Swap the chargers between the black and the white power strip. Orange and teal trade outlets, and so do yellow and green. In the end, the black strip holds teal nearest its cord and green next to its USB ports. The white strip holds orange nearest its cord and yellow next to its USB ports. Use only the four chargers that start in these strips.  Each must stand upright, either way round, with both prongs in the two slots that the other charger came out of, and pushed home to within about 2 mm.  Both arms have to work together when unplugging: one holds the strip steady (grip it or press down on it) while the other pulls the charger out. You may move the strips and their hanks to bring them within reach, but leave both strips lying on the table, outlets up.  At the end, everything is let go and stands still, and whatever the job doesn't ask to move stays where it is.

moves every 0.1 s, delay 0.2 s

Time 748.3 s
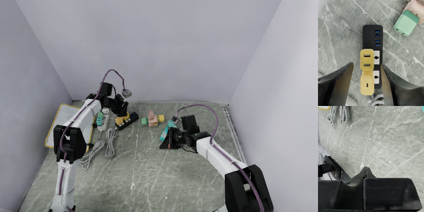C548 R502681346426560531567570525000 L450690411555572542562498422050

R501502499
hold
R501502500 L501502501
L501505502
L503513504
L504522505
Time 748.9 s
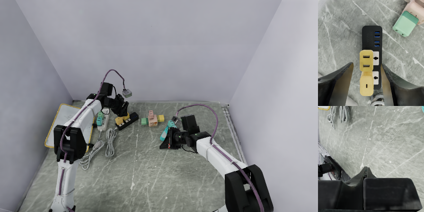C548 R502681346426560531567570525000 L451690411555572543562499422050

L504530504
L504536502
L502535499497499501500
L501531499
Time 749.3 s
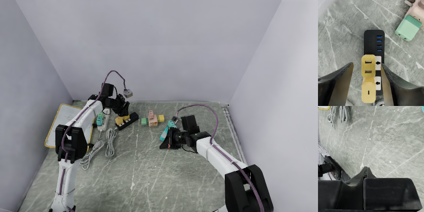C548 R502681346426560531567570525000 L452694413556571544562500422050

L500524499
L499520499
L497516498
L497515497
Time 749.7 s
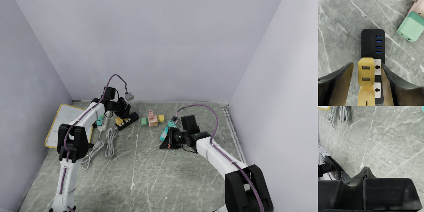C548 R502681346426560531567570525000 L453699413556571544562499422050

L497514496497499501500
L497514496497499501500
L497514496497499501500
L497514495497499501500
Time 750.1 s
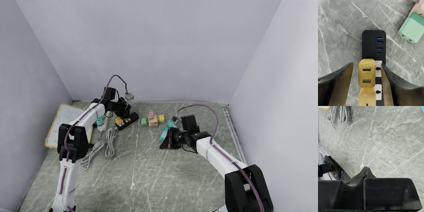C548 R502681346426560531567570525000 L453699414556570544562500422050

L497515495497499501500
L497514495497499501500
L497512495497499501500
L497511496497499501500
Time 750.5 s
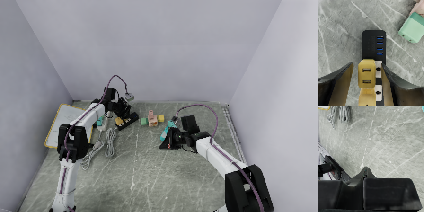C548 R502681346426560531567570525000 L453700413556570544562500422050

L497511496497499502500
L497511495497499502500
L496511496497499502500
L497511495497499501500
L497511495497499501500
L497511495497500501500
L497511495497500501500
L497511495497500501500
L497511495497500501500
L497511495497500501500
L497511495497500501500
L497510496
L497507497
L498504498
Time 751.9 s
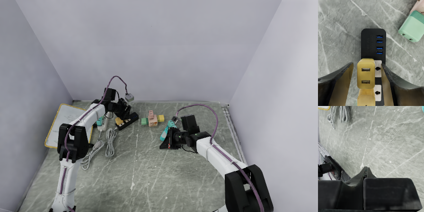C548 R502681346426560531567570525000 L453701413556571543563499422050

L498502499
L498501499
L498501499
L498501499500500501460
L498501499500500501460
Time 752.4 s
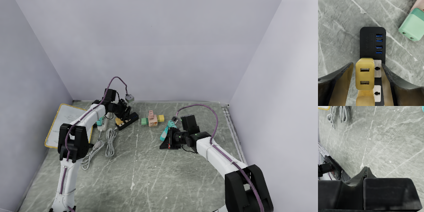C548 R502681346426560531567570524000 L453702413555571543563498422050

L497501499500500501463
L498501499499500501475
L498501499500500501475
L498501499500500501475
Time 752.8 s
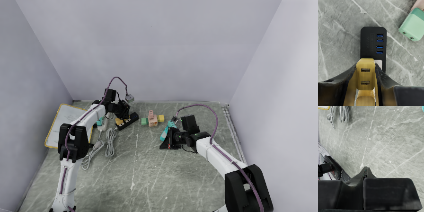C548 R502681346426560531567570524000 L453702413555571543563498422027

L498501499
L498501499
L498498499
L498495499
L497489497
L496484494500499501490
L495482480500497500490
L494480466500495500490
L495480448500491500490
L498480442500488500490
L504479444502487500490
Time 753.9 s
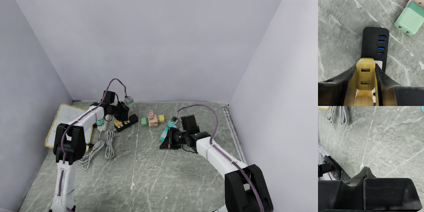C548 R502681346426560531567570524000 L451702404554572543564497424027

L509479446503486499490
L518479452504484499490
R499500500 L525478458505483499490
R496505503 L535478464505482499490
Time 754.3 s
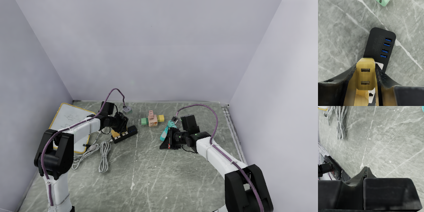C548 R502681346426560531567570524000 L452703386549574546570497429027

R492509507 L542478468506481498490
R486517513 L543478469506480498490
R480520519 L542478469506479497490
R477520524503500500500 L537479472506480497490
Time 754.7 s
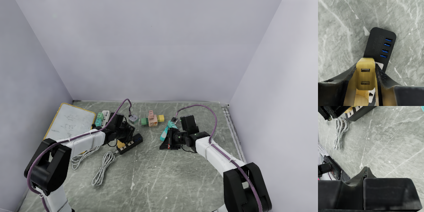C548 R502683346427561530568570523000 L463702370542575551578499437027

R476518529505501501500 L533481474506481496490
R476513533507502501500 L522486485506485496490
R475508537509503502500 L513491493505490496490
R479501535510503502500 L504497501505495496490
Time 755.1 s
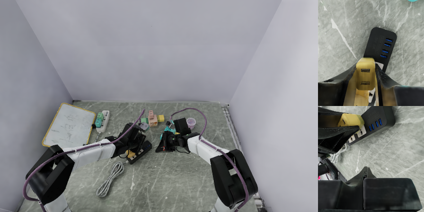C548 R496695348427564524568571520000 L477702358535575556584500446027

R483497531510503501500 L500503503504499497490
R489491526509503501500 L500505503503501498490
R492487522509503501500 L499507502502502499490
R493486519508503501500 L499507501
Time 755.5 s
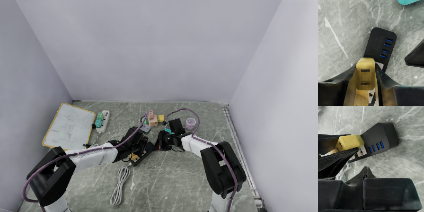C548 R492700353426563525568571521000 L479703356535572559586499449027

R494487517507502501500 L499507500
R495488516507502501500 L499507499
R495488516507502501500 L499507499
R495488515507502500500 L499507499
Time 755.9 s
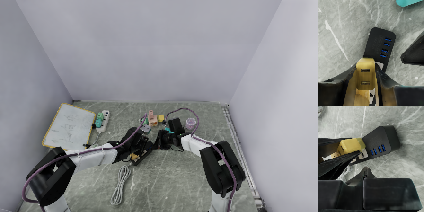C548 R491700354426562526567571521000 L480702357537571560585500448027

R495488515506502500500 L499507499
R495489515506502500500 L499507499
R495488515506502500500 L499507499
R495489514506502500500 L499507499
R495489514506502500500 L499507499
R496489514506502500500 L499507499
R496489514506502500500 L499507498
R496489514506502500500 L499507499
R496489514506502500500 L499507498
R496489514506502500500 L499507499
R496490513505502501500 L499507499
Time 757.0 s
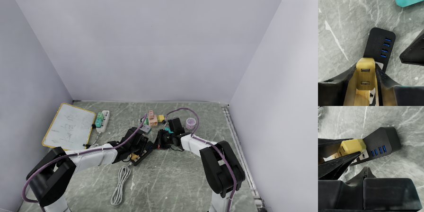C548 R491700355426562527567570522000 L480702357537571560585500448027

R497493509504501501500 L498507499
R498496505 L499507499
R499498503 L499507498
R499498502 L499507498
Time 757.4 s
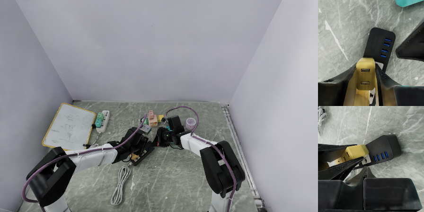C548 R490698357426561530567570524000 L480702357537571560585500448027

R499498502 L499508498
R499498502 L499507499
R499498502 L499507499
R499498502 L498507499
R499498502 L499507498
R499499502 L499507498
L499508498
L498507499
L498507499
L499507498
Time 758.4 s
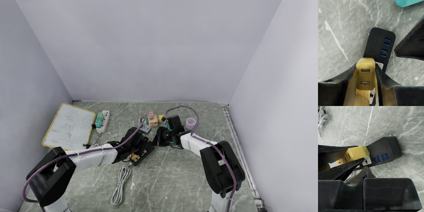C548 R490697358426560531567570524000 L480702357537571560585500448027

R498502500 L499508498
R496504501 L499507498
R491509503 L498507499
R487513505 L498508498
R487518505 L499507498
R489519505 L499508498
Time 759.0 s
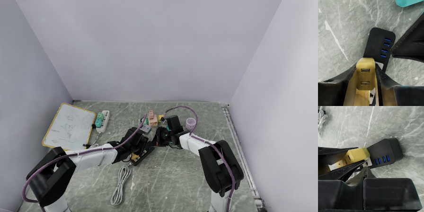C548 R488699359426560530567570525000 L480702357537571560585500448027

R495519504 L499507498
R498518504 L498508499
R501517502500501499500 L498507499
R503519498 L498507499
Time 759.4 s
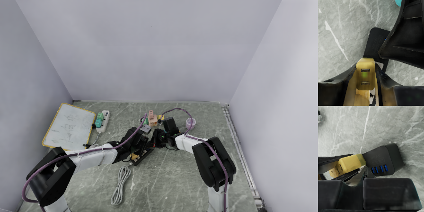C548 R485704360426561530567570524000 L480702357537571560585500448027

R509524491495501495500 L499508498
R514531485492502492500 L499508498
R520541476487502488500 L499507498
R526551469484503484500 L499507498
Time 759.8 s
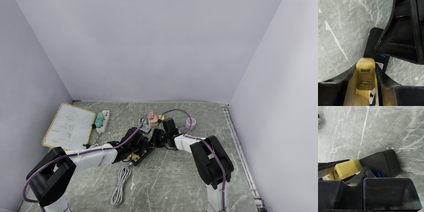C548 R484706361426560531567570525000 L480702357537571560585500448027

R532559462480503481500 L498507498
R537567456477504478500 L498507498
R539570454476504476500 L498507499
R541572452476504475500 L499507498
R541571452476504476500 L499507498
R541571452476504476500 L499507498
R541571452476504476500 L498507499
R541571452476504476500 L498507499
R541571452476504476500 L498507498
R541571452476504476500 L499507498
R541571452476504476500 L499507498
R541571452476504476500 L499507498
R541571452476504476500 L500504500500501500490
R541571452476504476500 L501501501501503499490
R541571452476504476500 L504492505504506497490
R541571452476504476500 L508484508506509496490
R541571452476504476500 L512474512509512493490
R541571452476504476500 L516465516512513491490
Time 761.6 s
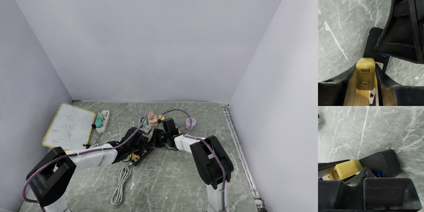C548 R484706361426560531567570525000 L480702357538571560584501446027

R541571452476504476500 L519455519514514490490
R541571452476504476500 L522446523517514488490
R541571452476504476500 L522437524517511487490
R541571452476504476500 L523429525518509486490
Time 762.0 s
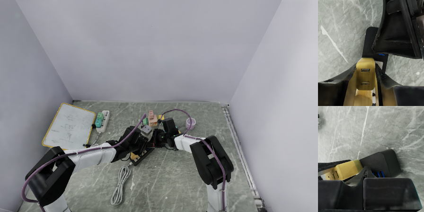C548 R484706361426560531567570525000 L480702357544571555577500437027

R541571452476504476500 L522420525518506486490
R541571452476504476500 L522412525518505486490
R541571452476504476500 L513408519515501487490
R541571453476503476500 L504404513513498487490
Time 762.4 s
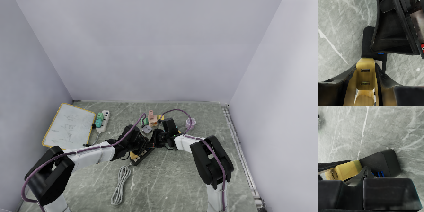C548 R484706361426560531567570524000 L480702356547572551574500433027

R534560460480503480500 L480417496505492490490
R528549467483502483500 L453447474492486496490
R519525478490501490500 L431476455479481502490
R510501489496500496500 L421492445472478506490
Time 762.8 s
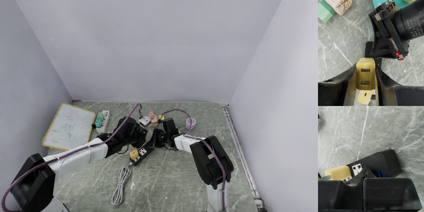C548 R484706361426560532567570524000 L479679357551563558576498435027

R510484487498499498500 L417501437468477508490
R510467485499497500500 L416504433467476508490
R502466474500494500500 L415503430466476508490
R492467466501491500500 L416502428466476508490
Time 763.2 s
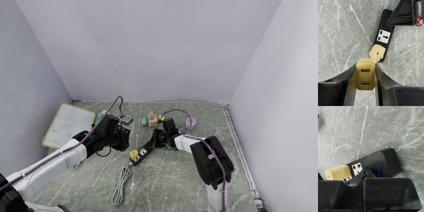C548 R485706361427561531568570523000 L459677346538577551587490452027

R487481463500489500500 L418501426466477508490
R486496461498489499500 L421499424466478508490
R495504470497492498500 L424499425467480507490
R503505479497495498500 L426499426468482506490
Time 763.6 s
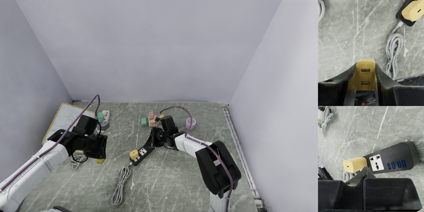C548 R480696355424559528565570530000 L429678328517594529598488484027

R507503485497496499500 L431510432471486505490
R508502487498497499500 L436521436473489505490
R508502487498497499500 L440536442476492504490
R507502487498497499500 L442544450478494505490
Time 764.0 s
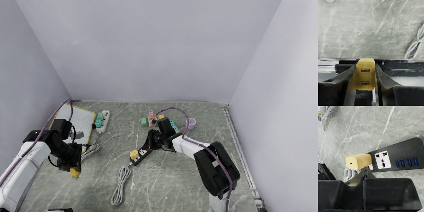C548 R479697353424560526565570530000 L408680314508599508599491508027

R508502487498497499500 L445549460481496505490
R508502487498497499500 L447550468484497505490
R508501487498497499500 L458543479490500505490
R508502487498497499500 L468537486493502505490
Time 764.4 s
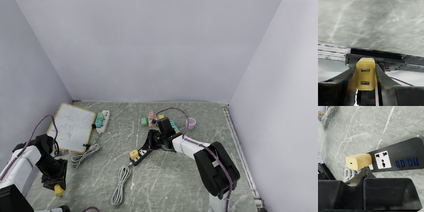C548 R479697353424560526565570530000 L390697299507598484597497525027

R508502487498497499500 L482527491495504503490
R508502487498497499500 L490520492494504501490
R507502487498497499500 L496514490492503499490
R507502487498497499500 L499510487490502497490
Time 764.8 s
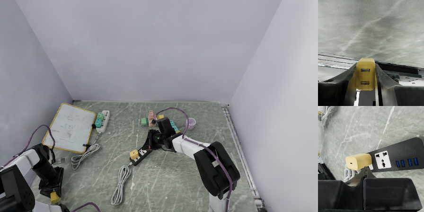C548 R479697353424560526565570530000 L383709297506598479597500525027

R506500488498497499500 L502507485489501496490
R505497491499497500500 L503505484489501495490
R504497491 L502503485490501496490
R504496492 L503503485491501497490
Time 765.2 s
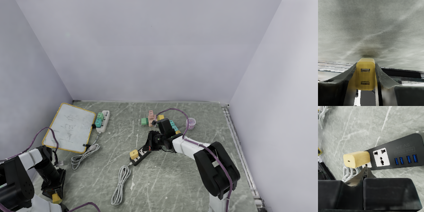C548 R479698351425561525566569530000 L384712296509596473597498524027

R504496492 L502503486493501497490
R504496492 L502502488495501498490
R504497492 L501502490496501498490
R504496492 L501502490496501499490
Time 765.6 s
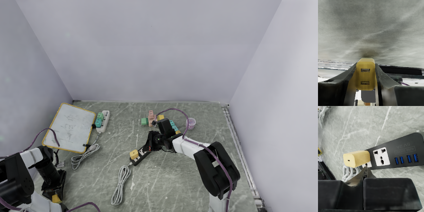C548 R479698351424561525565569530000 L384712294510594468597498524027

R503497493 L501502490496501499490
R503498494 L501502490496501499490
R503499494 L501502490496501499490
R503499494 L501502490496501499490
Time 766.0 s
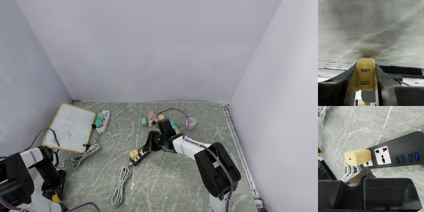C548 R479697350424560524565570531000 L384712294510594468597498524027

R503499494 L501502490496501499490
R503499495 L501502490496501499490
R502499498 L501502490496501499490
L501502490496501499490
